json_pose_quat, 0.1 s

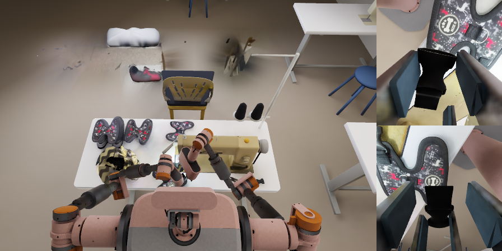R 322 16 140, -12 22 -97, -88 -47 0, 46. L 299 65 132, 4 -7 -100, 75 66 -2, 31. Camera -94 -8 1276, 54 0 -84, 2 -100 1
{"right": {"position": [0.322, 0.016, 0.140], "rotation": [0.066, -0.850, 0.511, 0.109], "gripper": 0.046}, "left": {"position": [0.299, 0.065, 0.132], "rotation": [0.033, 0.413, 0.910, -0.026], "gripper": 0.031}}

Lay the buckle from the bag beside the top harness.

{"right": {"position": [0.321, 0.019, 0.132], "rotation": [0.062, -0.850, 0.512, 0.106], "gripper": 0.001}, "left": {"rotation": [0.033, 0.414, 0.909, -0.026], "gripper": 0.000}}
